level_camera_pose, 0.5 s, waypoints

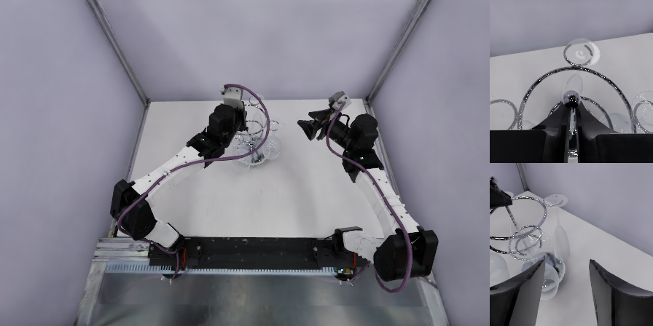R 186 636 525, -65 2 76, 76 1 65, 50. L -23 657 574, 32 20 93, 95 -12 -30, 5. Camera 962, -2 87 49, 100 3 0
R547659381435502576576501565050 L494664393532520593595488470005

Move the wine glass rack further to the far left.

R547659381435502576576502565050 L477654397555511583583492446000
